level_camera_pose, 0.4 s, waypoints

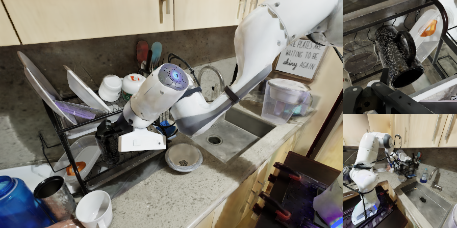R -200 366 451, -60 74 32, -77 -41 -50, 88. Camera 633, -1 52 86, 100 2 0
R450591363440574532423459450088

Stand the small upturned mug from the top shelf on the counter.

R461579365423563509436423493088
